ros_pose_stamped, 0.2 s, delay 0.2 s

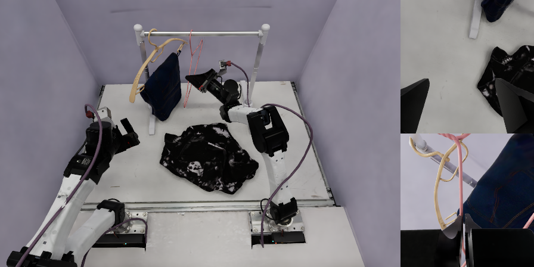R 534 33 283, 61 73 29, 54 -13 -83, 4. L 263 281 233, 83 7 -55, 24 -94 24, 93. Camera -164 -16 933, 54 0 -84, -1 -100 -1
right_pose: {position: {x: 0.5337, y: 0.0326, z: 0.2829}, orientation: {x: -0.595, y: 0.051, z: -0.460, w: 0.657}}
right_gripper: {position: 0.0040}
left_pose: {position: {x: 0.2629, y: 0.2809, z: 0.2327}, orientation: {x: 0.863, y: 0.165, z: 0.474, w: 0.047}}
left_gripper: {position: 0.0926}

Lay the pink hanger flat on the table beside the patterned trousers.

right_pose: {position: {x: 0.5145, y: 0.0336, z: 0.3493}, orientation: {x: -0.583, y: 0.047, z: -0.468, w: 0.663}}
right_gripper: {position: 0.0000}
left_pose: {position: {x: 0.2629, y: 0.2809, z: 0.2328}, orientation: {x: 0.863, y: 0.165, z: 0.475, w: 0.047}}
